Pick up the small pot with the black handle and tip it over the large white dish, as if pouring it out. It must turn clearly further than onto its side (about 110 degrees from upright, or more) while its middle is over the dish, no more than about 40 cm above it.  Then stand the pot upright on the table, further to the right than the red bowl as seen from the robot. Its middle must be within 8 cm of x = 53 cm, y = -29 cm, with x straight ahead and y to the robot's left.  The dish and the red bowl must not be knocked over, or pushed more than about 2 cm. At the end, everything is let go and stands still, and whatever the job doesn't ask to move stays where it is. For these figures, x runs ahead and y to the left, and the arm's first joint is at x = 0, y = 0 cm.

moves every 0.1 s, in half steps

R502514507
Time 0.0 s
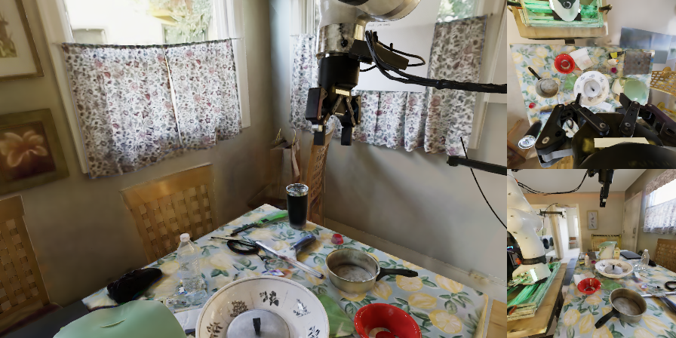C521 R534551395490596475426476437088e622485325

R505526512504498498500
R511552525505498497493
R518572538509496495493
R521578543512496495495
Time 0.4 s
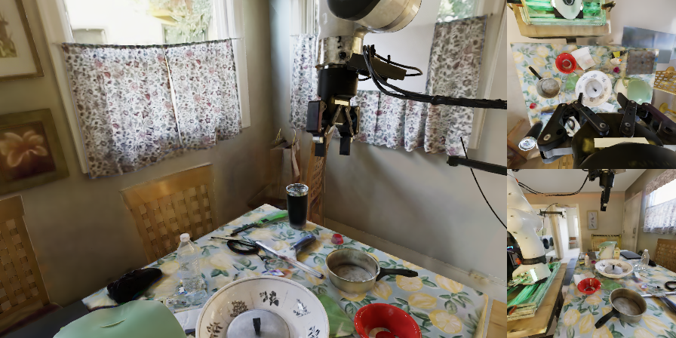C521 R535557398492597477425478437081e622485326

R523584548514494493500
R526586547514494493500
R526586547515494494500
R526588547515494494493
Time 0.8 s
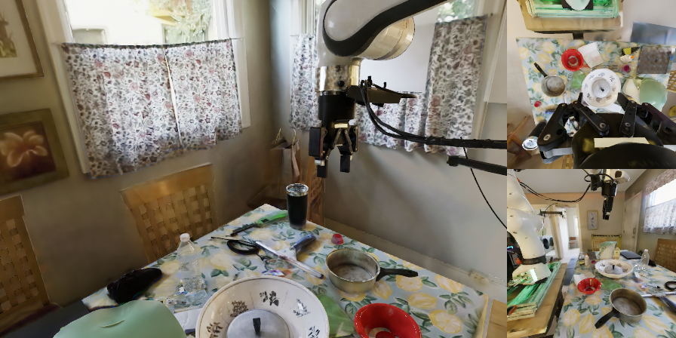C521 R537569403495598481426484435081e620485328

R527588549515494494493
R526588547514492493495
R526588547514492493500
R524588549514492493500
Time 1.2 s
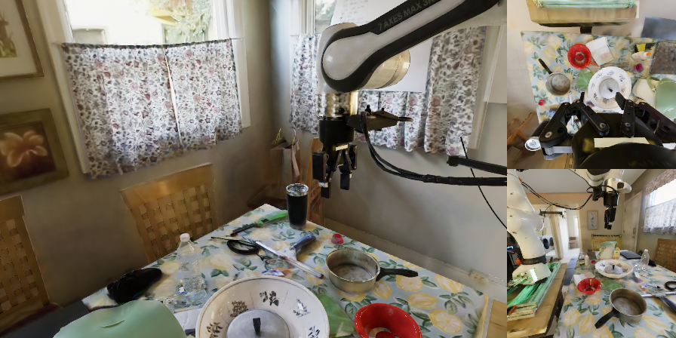C521 R540582409498599487427490433074e617485330

R524588549514494493500
R524588549514494493493
R526588550514492493493
R524588549514492493495
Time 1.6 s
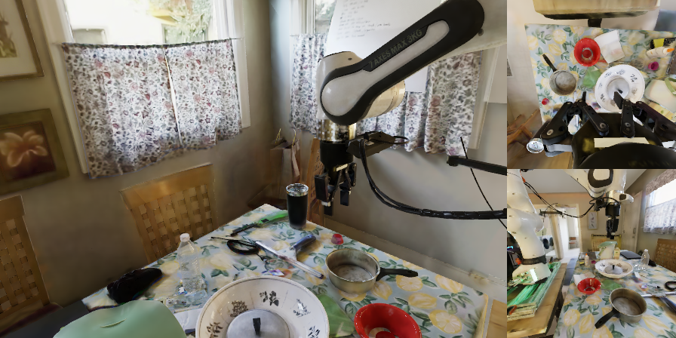C521 R543595415502600492427496431067e613485334

R524588549514492493500
R524588549514492493500
R523588548514492493500
R523588548514492493493
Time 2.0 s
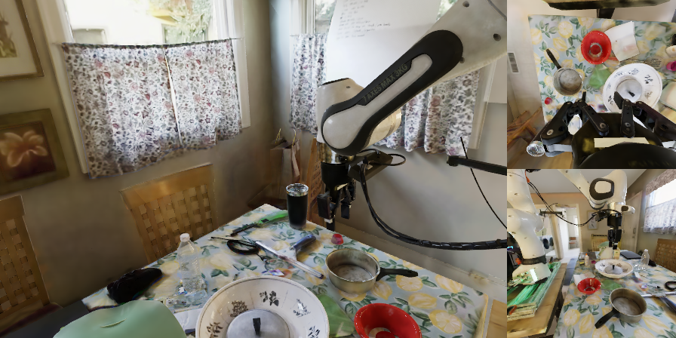C521 R546609421505600498429502430067e608487340

R523590548514494493493
R521588546512494495495
R521590546514496493500
R520590545514496493500
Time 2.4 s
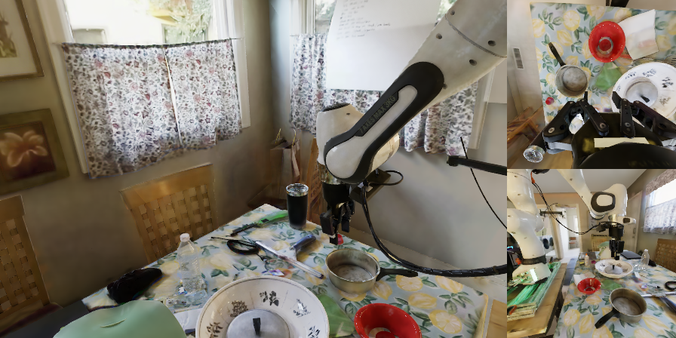C521 R549622426508600503432508427060e603489347

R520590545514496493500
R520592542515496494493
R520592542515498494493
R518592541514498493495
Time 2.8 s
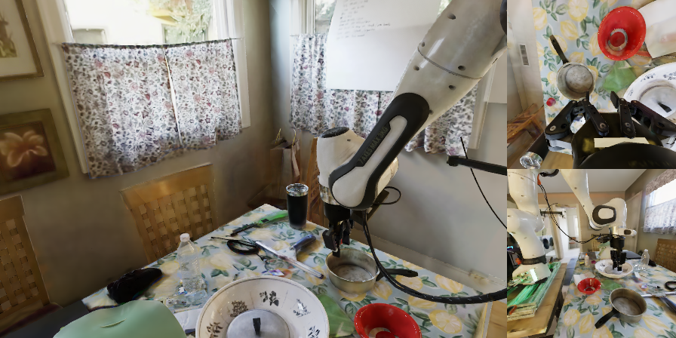C521 R552636431511599509434515426053e596493355

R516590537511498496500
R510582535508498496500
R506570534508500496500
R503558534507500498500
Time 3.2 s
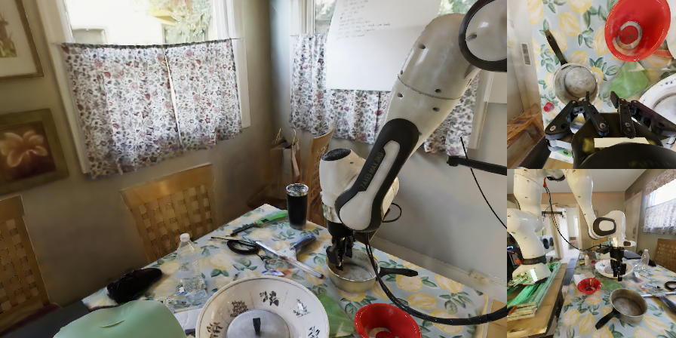C521 R555650434513598512435518426053e590499363

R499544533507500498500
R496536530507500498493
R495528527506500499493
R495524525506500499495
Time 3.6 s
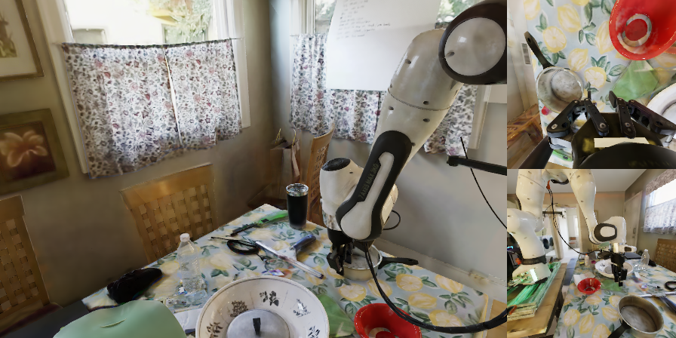C521 R556656436514598513435519427046e586503366

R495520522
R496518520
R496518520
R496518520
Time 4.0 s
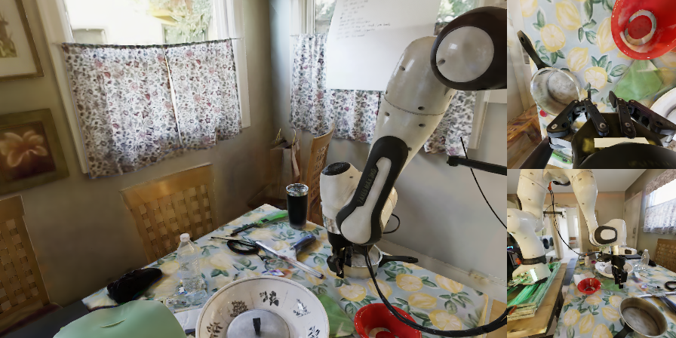C521 R557659437514598513435519427046e585505368

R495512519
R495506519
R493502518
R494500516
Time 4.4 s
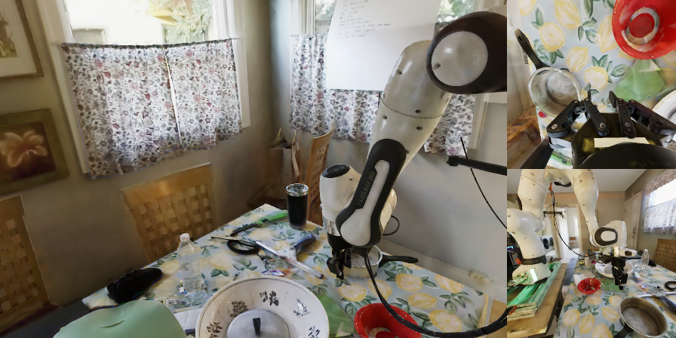C521 R557660437514598513435519427046e584506369

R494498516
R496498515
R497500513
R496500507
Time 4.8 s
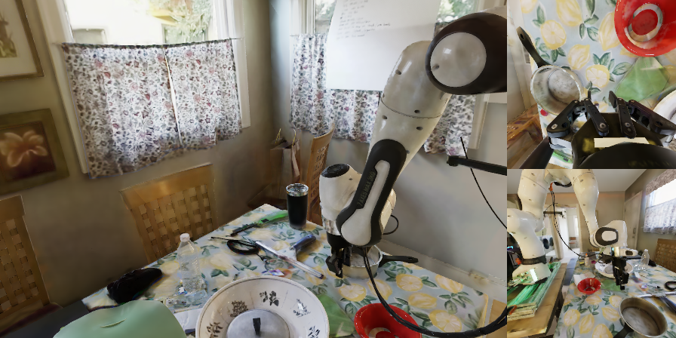C521 R556660439514598515435520427046e584506369

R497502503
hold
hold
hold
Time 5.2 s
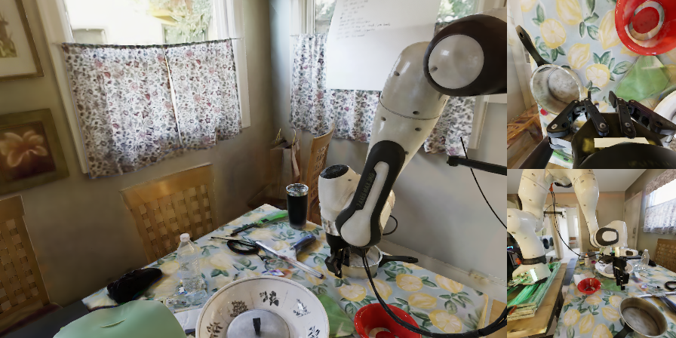C521 R556660439514598516435521427046e583506369

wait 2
R508498515
R516498531
R529500556
R541502573
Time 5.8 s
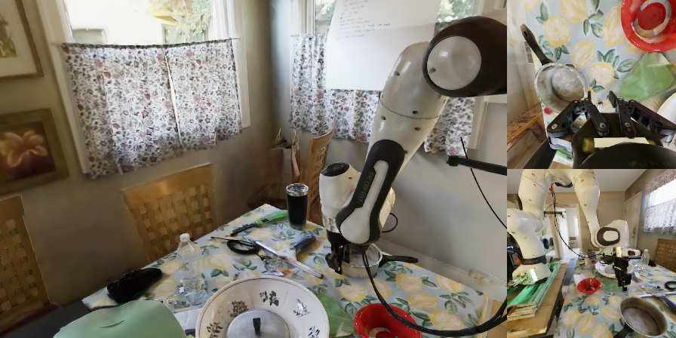C521 R557659442514598517434522428046e584507370

R537504562
R530526548
R519548531
R509568518494496501500
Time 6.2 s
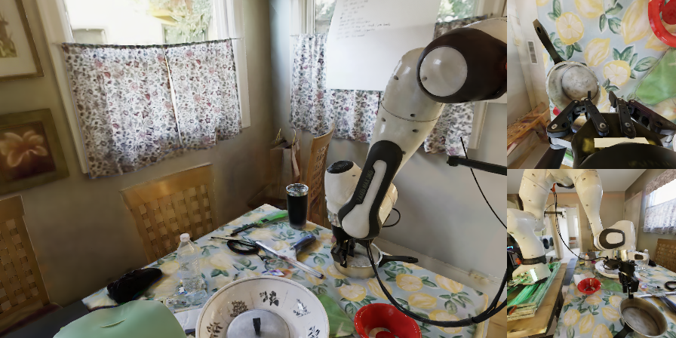C521 R563662451515597517434523428046e585510375

R504580514496496502500
R501570511496496502500
R501554511
R500532510
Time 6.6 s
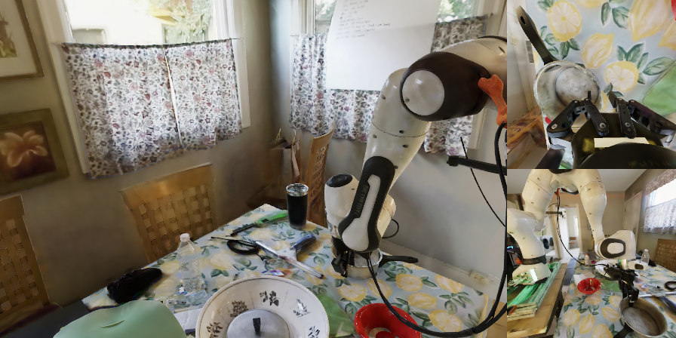C521 R564672452516597517435523427046e582517380

R498514509
R498504506496500505460
R499498504496500505460
R499498502496500505460
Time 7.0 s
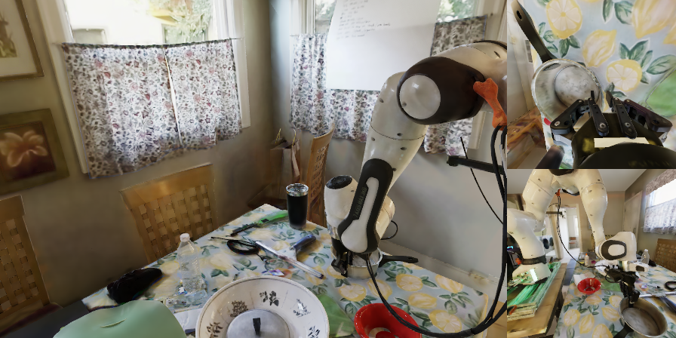C521 R564673453516597517435523427032e581518381

R498498499497500503468
R498496496497500503479
R497494495499500502489
R497482495499500502493
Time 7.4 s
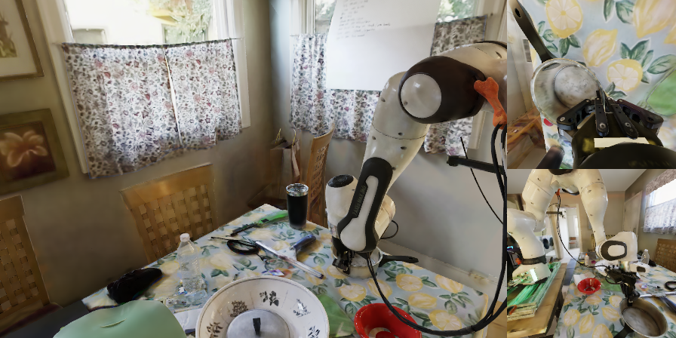C521 R564673454514598516435521427008e582518382

R497470495500500500493
R497422495500500500493
R499376494
R506338489
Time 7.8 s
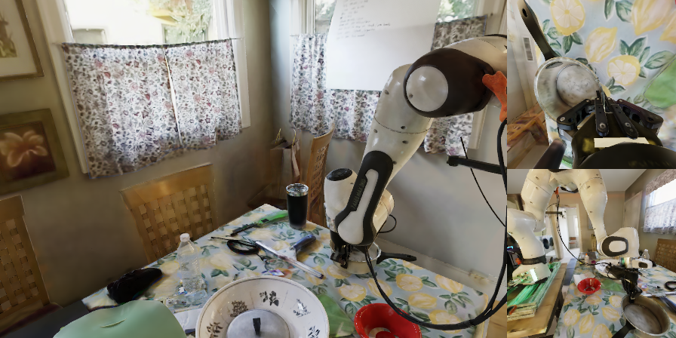C521 R562666456513598517435521427008e585514379

R511314483
R513356475
R516408469
R517456467
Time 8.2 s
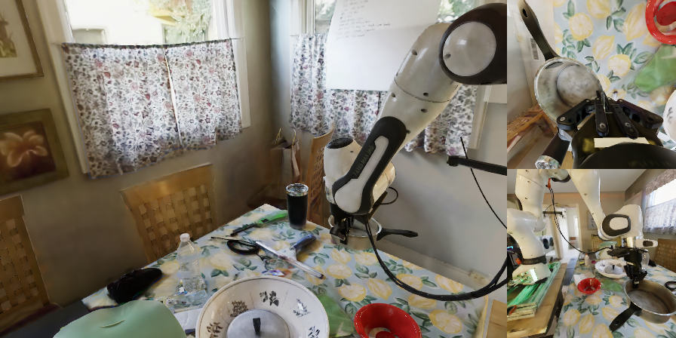C521 R562647457513598518435522427007e591504370

R516486469
R513494475
R511492481
R509488486
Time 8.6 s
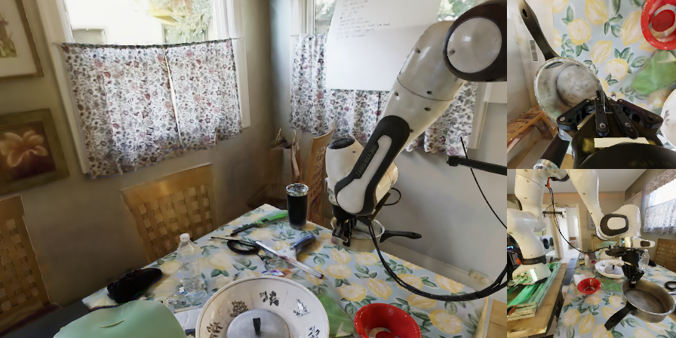C521 R563647454514598516435521427007e592502369

R505486491
R504488495
R501492498
hold
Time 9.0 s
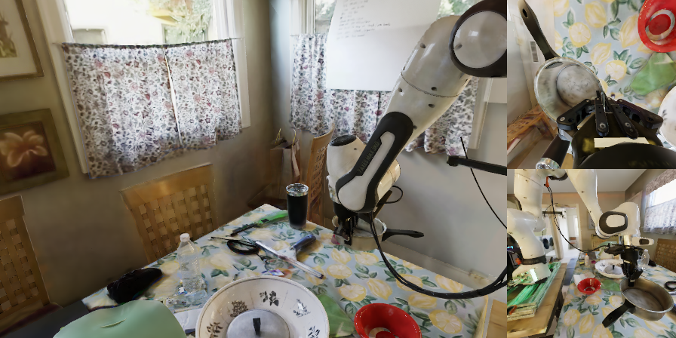C521 R564645453514598516435521427007e593501368

hold
R499504502
R499504502
R499504502
R497504503
R497504503
R497504503
R497504503
R497504503
R499504504
R500504503
R488498495
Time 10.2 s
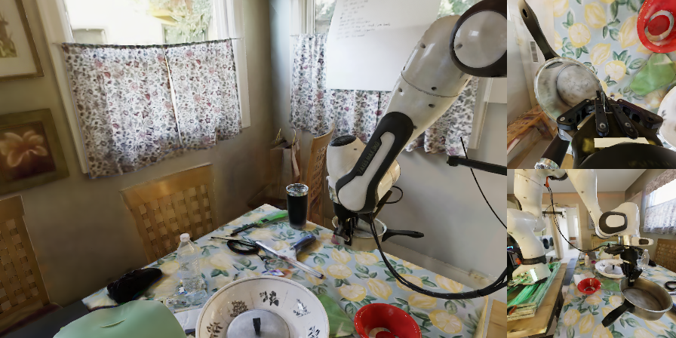C521 R564645452514598515435521427007e593501368

R475494487
R453486469
R436480455
R429472444
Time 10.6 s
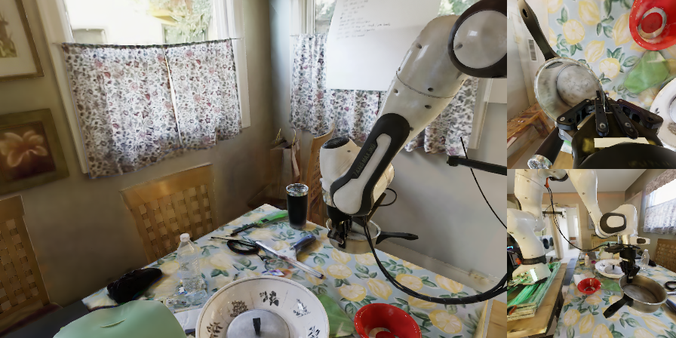C521 R557645449514598516436521426007e591501366

R426466439
R430464437
R433464437
R453468450
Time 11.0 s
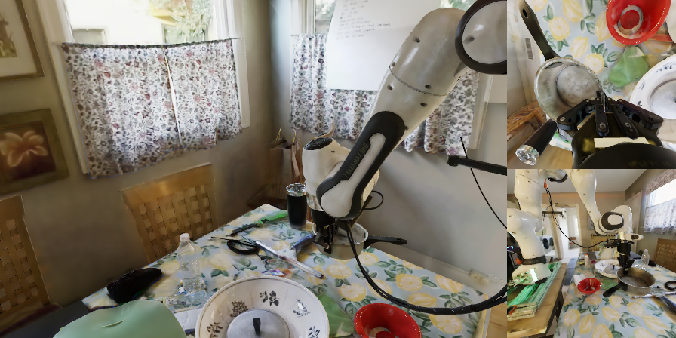C521 R544642440513598515436520426007e588499362

R454470449
R451472449
R444470443
R454474452
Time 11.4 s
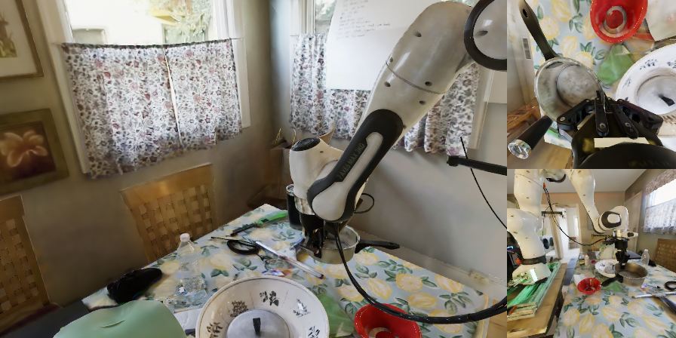C521 R537640433513598515436520426007e587498359

R450472454
R447472454
R437472450
R449476461
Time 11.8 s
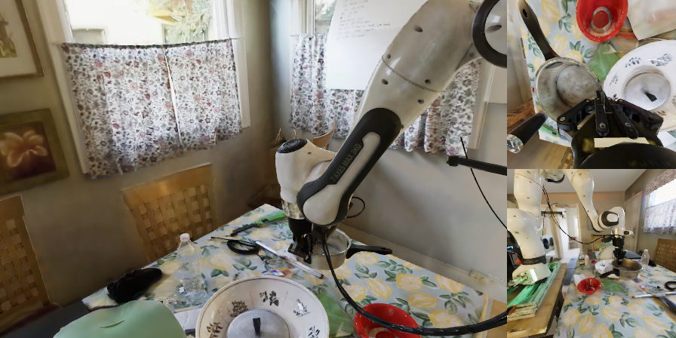C521 R527638425513598515436520426007e585498355

R445476460
R442476457
R434476451
R447480461
